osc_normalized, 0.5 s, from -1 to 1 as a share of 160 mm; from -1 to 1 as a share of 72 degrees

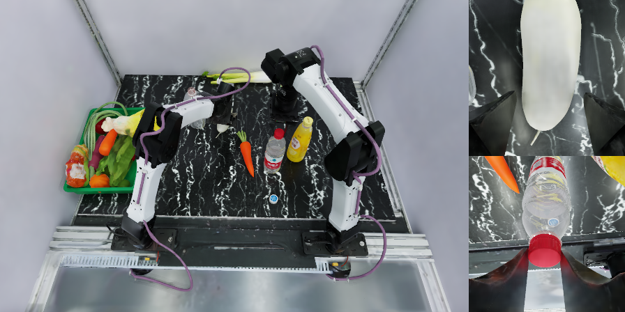R 293 -120 228, 10 0 -100, -11 -99 -1, 30. L 477 68 42, 58 -9 -81, -16 -99 -1, 65. Camera -198 8 884, 52 1 -85, 2 -100 0

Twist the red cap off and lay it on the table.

[-0.017, -0.004, 0.087, 0.034, -0.017, -0.001, 1.00, -0.011, -0.003, 0.219, 0.000, -0.004, -0.010, -0.58]
